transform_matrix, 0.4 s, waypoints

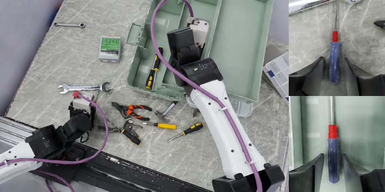R 450 -39 160, 67 -3 -74, 5 -99 9, 32. L 179 244 18, 71 5 -71, 7 -100 -1, 36. Camera 160 16 763, 20 6 -98, 33 -95 1
right matrix: 0.739 0.055 0.672 0.450 0.103 -0.994 -0.033 -0.039 0.666 0.094 -0.740 0.160; gripper: 0.032
left matrix: 0.705 0.067 0.706 0.179 0.044 -0.998 0.051 0.244 0.708 -0.005 -0.706 0.018; gripper: 0.036

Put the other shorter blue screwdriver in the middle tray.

right matrix: 0.740 0.055 0.671 0.450 0.104 -0.994 -0.034 -0.039 0.665 0.095 -0.741 0.160; gripper: 0.033
left matrix: 0.710 0.053 0.702 0.178 0.038 -0.999 0.037 0.241 0.703 0.001 -0.711 0.016; gripper: 0.037
